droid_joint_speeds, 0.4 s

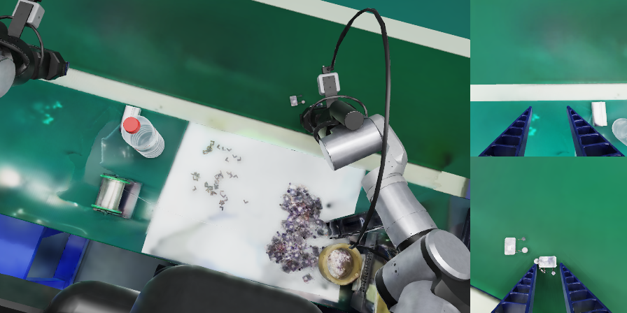R joints -52 -29 58 -55 -48 38 -74, 517 -127 8, 48 23 -85, 42 -91 -1, 35. L joints -13 60 0 -92 57 70 83, 424 453 164, 44 0 -90, -1 -100 0, 50. Camera 185 -6 1056, 16 4 -99, 27 -96 0

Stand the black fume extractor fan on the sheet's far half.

[-0.03, -0.38, -0.01, -0.70, -0.06, 0.38, 0.01, 0.65, 0.00, 0.00, 0.00, 0.00, 0.00, 0.00, 0.00, 0.51]
